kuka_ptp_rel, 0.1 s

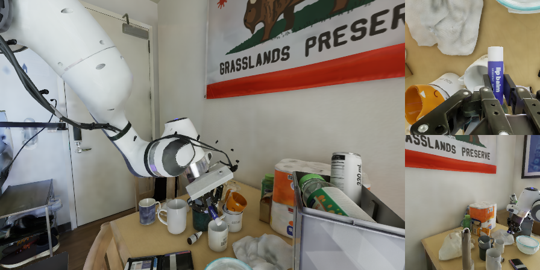R joints -46 16 37 -131 -37 163 -53, 608 -72 183, 36 -8 -93, -88 29 -37, 18. Camera 247 -464 517, 62 78 -12, 78 -62 1

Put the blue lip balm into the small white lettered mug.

PTP_REL {A1 0.59, A2 0.88, A3 -0.54, A4 0.51, A5 1.13, A6 1.04, A7 2.69}
GRIP(0.4)
